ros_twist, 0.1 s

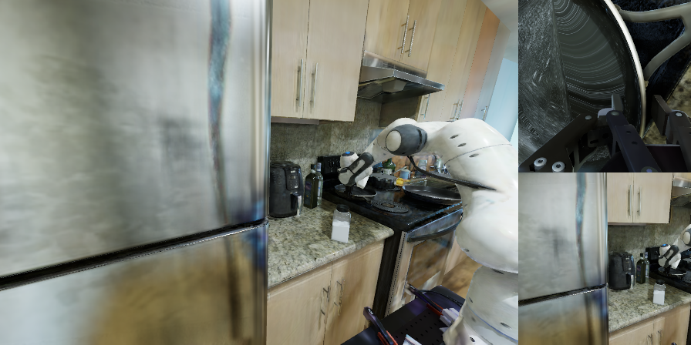R 693 -365 88, 17 -42 -89, -36 81 -46, 32. Camera -58 617 484, 91 -37 -21, -38 -93 0

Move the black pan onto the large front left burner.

twist: {linear: {x: 0.000, y: 0.000, z: 0.000}, angular: {x: 0.00, y: -0.02, z: 0.00}}
gripper: {position: 0.000}
